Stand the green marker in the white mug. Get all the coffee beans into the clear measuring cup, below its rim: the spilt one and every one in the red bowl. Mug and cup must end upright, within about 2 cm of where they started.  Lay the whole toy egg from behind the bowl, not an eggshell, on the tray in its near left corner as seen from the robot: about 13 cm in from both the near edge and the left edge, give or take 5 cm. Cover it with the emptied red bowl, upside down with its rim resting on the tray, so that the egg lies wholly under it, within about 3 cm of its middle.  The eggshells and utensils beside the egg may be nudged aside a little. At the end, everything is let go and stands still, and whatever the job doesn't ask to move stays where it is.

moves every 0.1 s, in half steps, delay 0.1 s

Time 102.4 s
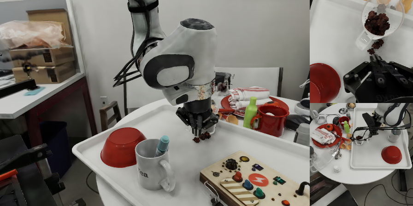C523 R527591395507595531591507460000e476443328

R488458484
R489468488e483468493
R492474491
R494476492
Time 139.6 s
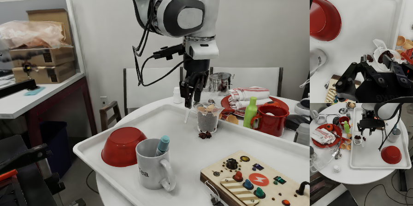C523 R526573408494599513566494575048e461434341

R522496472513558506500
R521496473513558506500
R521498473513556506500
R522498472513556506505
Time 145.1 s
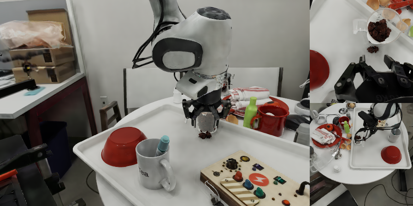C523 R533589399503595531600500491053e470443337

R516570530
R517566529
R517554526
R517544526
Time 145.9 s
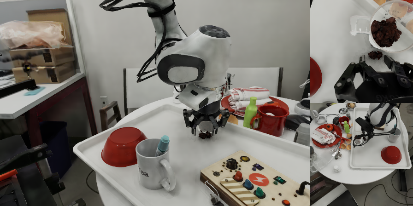C523 R534598402502595530600501492053e472451341

R511522515
R509520514
R511520512501500498460
R511520512501500498460
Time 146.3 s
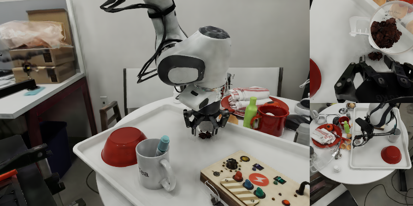C523 R534598403502595530600501492052e472452342

R509518511501500498460
R506514508501500498460
R502512504500500500463
R500512500500500500464
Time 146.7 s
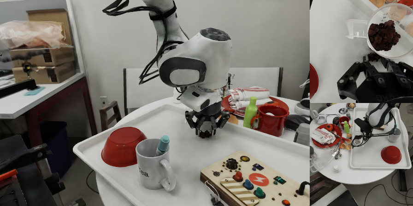C523 R535599404503595531600500492036e472453342

R497512497500500500464
R495512496
R495512496
R495512496
R495512496
R495506493
R494500492
R495488488
R495478485
R494462479
R493448475
R493436472
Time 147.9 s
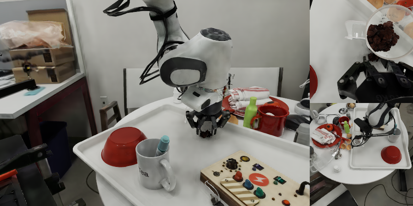C523 R536599404503595531600499492035e472453342

R487426473
R484430476
R480438477
R479452479
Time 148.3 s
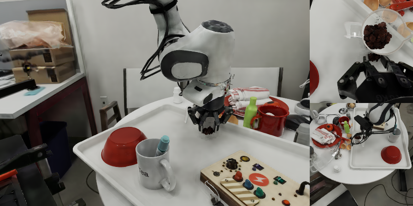C523 R538593403504595531600498492035e471449341

R480462480
R480468483
R482468484
R483468485
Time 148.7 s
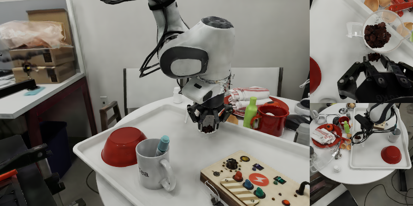C523 R537592402504595531600499492035e471447340

R485468487
R488474489
R492484493
R494494498
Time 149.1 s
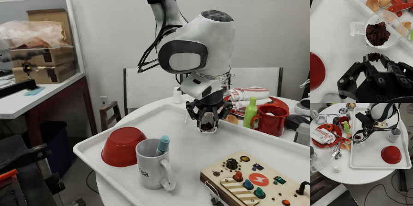C523 R535588400503595531600500492035e470444339

R497502503
R499506504
R502506507
R505506507
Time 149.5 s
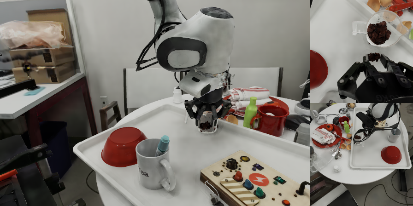C523 R534588400502595531600500492035e469442339

R506506505
R507506504
R507506504
R507506504
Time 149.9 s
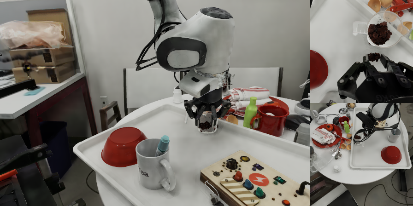C523 R534588400502595531600500492035e470442339

R507506504
R506506505
R505504504
R505504504
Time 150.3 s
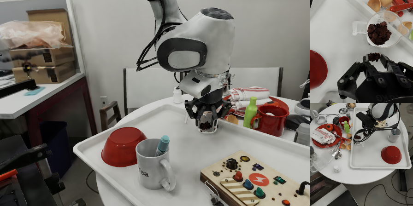C523 R534588400502595531600500493035e470443339

R503502503
hold
hold
hold
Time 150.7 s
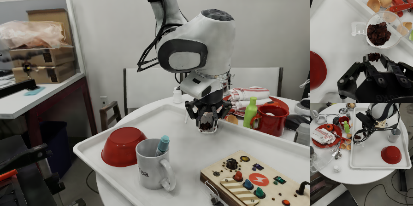C523 R535589400502595531600500492035e470443339

hold
R499474492
R499450483
R498408475497498500490
R495370463494494500490
R492384491480484501490
R489414522468474504490
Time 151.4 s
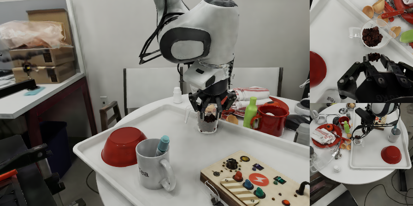C523 R538579400504595532600498494035e468439338

R482452527469480505490
R490482547465480501490
R502500549463480500490
R514506539466484499490
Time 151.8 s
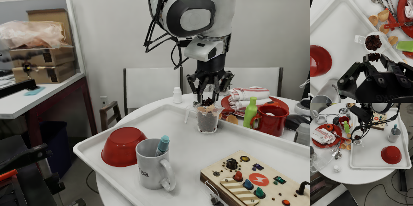C523 R536570407500598521600498508035e461435342

R521516537469486499490
R523524528470488498490
R526524522472490499490
R522522517473492498490
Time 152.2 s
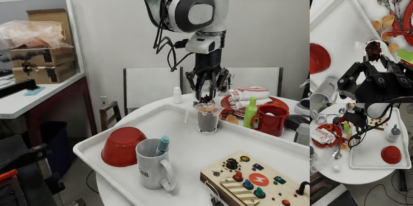C523 R537572415499599511598499518035e459442349

R520522507479498497490
R517520499484500497490
R514520491486502498490
R510516485486504498490
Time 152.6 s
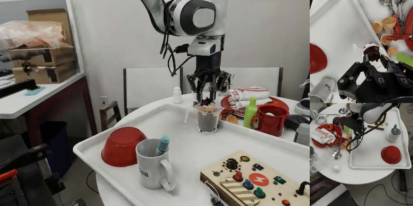C523 R538576418499600506598500522035e460448352

R509514484486504498490
R509514484487504497490
R506508484489504498490
R506502484489504498490
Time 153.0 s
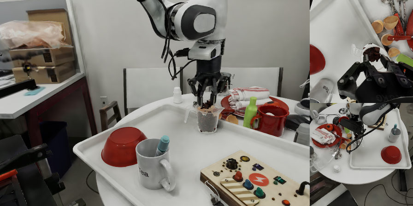C523 R539579418499600505597500522035e460451353

R508498485489504498490
R508494485489504498514
R508494485489504498509
R506494484489504498509
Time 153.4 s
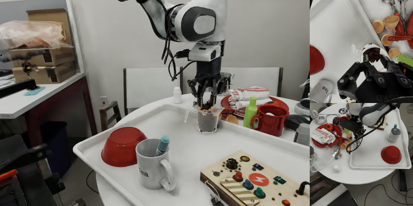C523 R539579418499600505597500522037e461452353

R505496486491504498500
R502498491493504499500
R498500496
hold
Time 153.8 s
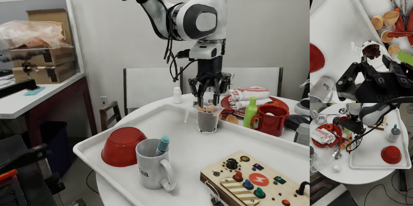C523 R540579417500600500598500521044e460452353

hold
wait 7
R500480500501490498500
R500462500503482497500
R494456492504468495492
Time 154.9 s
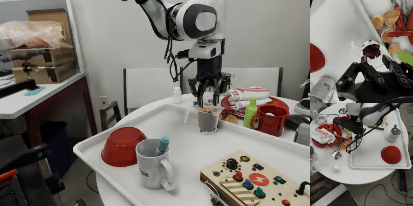C523 R540578417501600499598500522044e460451353

R486452485505456497492
R474464475507448495491
R465476470508444494500
R459484464508442494493
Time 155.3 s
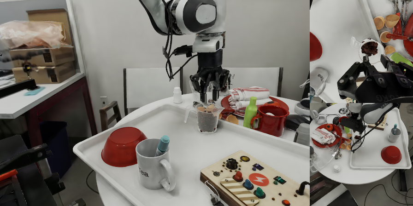C523 R541574416503600500592497539034e459448352

R455488463510442495500
R454486462510442495493
R456484462510444495500
R461492469508452497495
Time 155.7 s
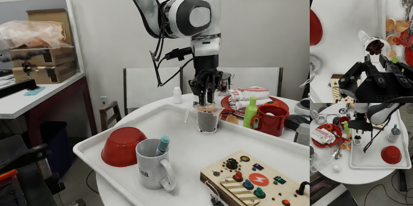C523 R537575411505600503576494564025e459442349

R466502475508460497500
R473512485507472498500
R480518490505482497500
R486518495505488497500
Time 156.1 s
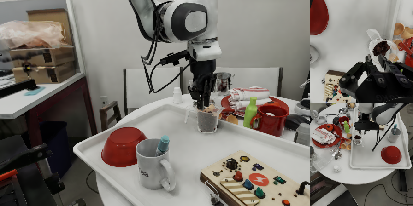C523 R534577409505600505567493574024e460440347

R490518499505492497500
R493520502505494497500
R496520502505494497500
R499518502505494497500
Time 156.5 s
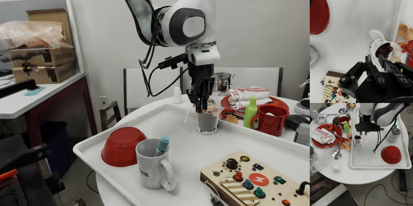C523 R533579408505600505566493575024e460441347

R499516504505494497500
R499514504507494498500
R500510506507494498500
R500506506507494498500
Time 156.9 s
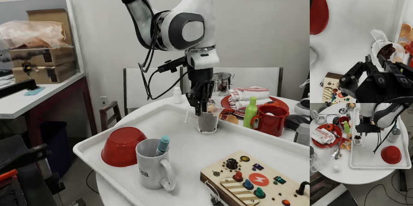C523 R533582408505600505566493575024e461442348

R503504505505494497476
R502502507505494497476
R502502507505494497478
R502502507504494498488
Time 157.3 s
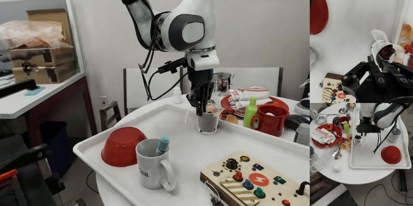C523 R533582408506600505566492575008e461442348

R500502503504496498500
hold
hold
R496502499
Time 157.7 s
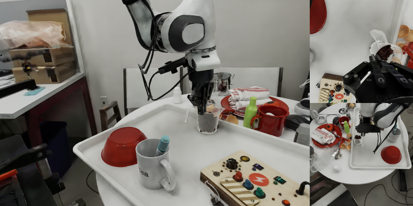C523 R534582409506600507564490576003e462442347

R494502498
R494502498
R494502498
R494502498
R494502498
R494502498
R494502498
R494502498
R494502498
R494502498
R494502498
R494502498
R494502498
R494502498
R494502498
R494502498
R493502496
R490500496499504502497
R486500495499510502497
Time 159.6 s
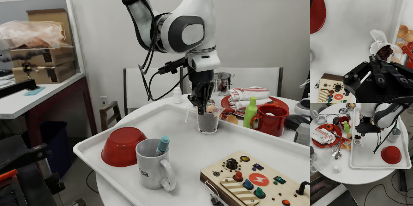C523 R534582409507599508564490576003e462442347

R481500494499516502497
R476500495499524502497
R468500494499530502497
R471500493497524503497
R467500492497526503497
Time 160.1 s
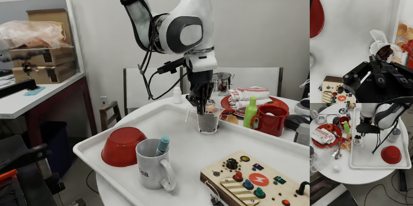C523 R533582409508599508569488571003e461442347

R467500492497528503497
R465502491497528503497
R465502491496524505497
R470502489496520505497
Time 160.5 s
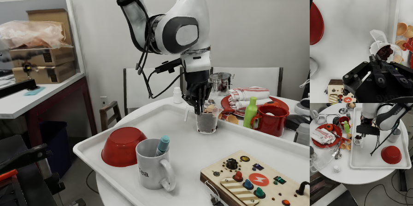C523 R531582409509599508576488564003e459441348

R472502489496518505497
R475502489498514506497
R477502490498512506497
R478502489498510506519
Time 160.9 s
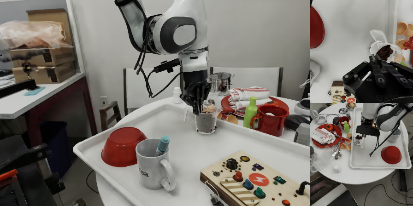C523 R530582409509599507578488562003e458441349

R478502489496510505519
R480500490496508505517
R494492498499506502508
R506484502
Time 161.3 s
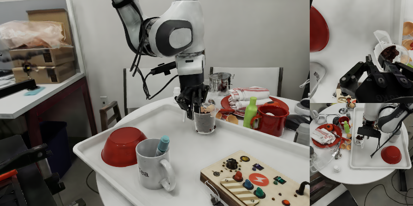C523 R527584408507600506580491559022e457441350

R511484502
R510486501
R506490502
R505494504
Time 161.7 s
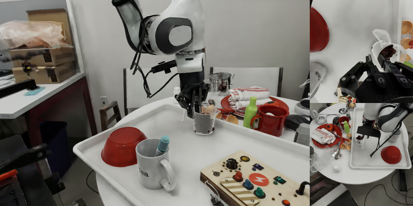C523 R527582408508600506581490558021e456440350

R502500504
R503502503
R502504501
R502504501
R502504501
R502504501
R500504503
R500504503
R500504503
R500504503
R502504504
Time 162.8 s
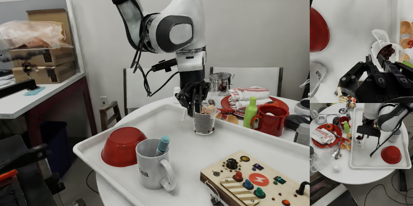C523 R527582408507600506581491558021e457439350

R503502503
R503502503
R504502501
hold
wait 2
